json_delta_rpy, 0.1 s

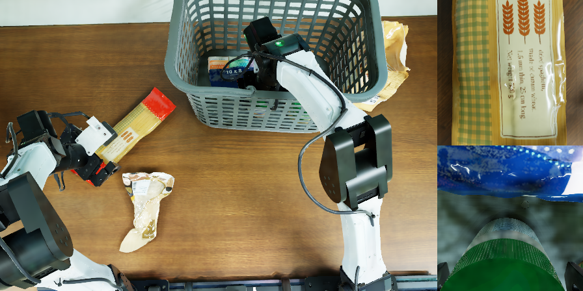R 459 -79 84, 20 4 -98, 14 -99 -1, 88. L 341 329 33, 37 -32 -87, -69 -72 -3, 118. Camera 26 36 893, 36 0 -93, -2 -100 -1

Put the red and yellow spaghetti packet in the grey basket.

{"left": {"position": {"x": 1.0, "y": -0.9, "z": -2.4}, "grip": 1.00}}
